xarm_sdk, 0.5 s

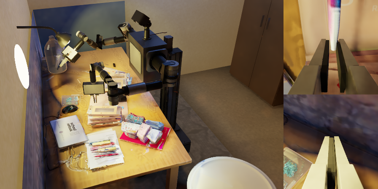R 672 -340 272, 79 23 -57, 35 -93 10, 0. L 499 40 118, 1 -2 -100, -96 29 -1, 6. Base. Head 9 52. Camera 796 1688 1300, -31 -76 -56, -93 38 0
right.set_servo_cartesian([671.9, -339.9, 272.1, 169.6, -54.6, 28.9])
right.set_gripper_position(0)
left.set_servo_cartesian([499.2, 39.6, 118.1, -179.2, -0.7, -106.8])
left.set_gripper_position(63)
base.move(0.0, 0.0, 0.0)
head.move(8.7, 51.6)

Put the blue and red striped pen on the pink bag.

right.set_servo_cartesian([671.9, -340.0, 272.1, 169.6, -54.6, 28.9])
left.set_servo_cartesian([486.7, 44.9, 14.4, -180.4, -0.4, -107.1])
left.set_gripper_position(0)
head.move(8.5, 51.6)
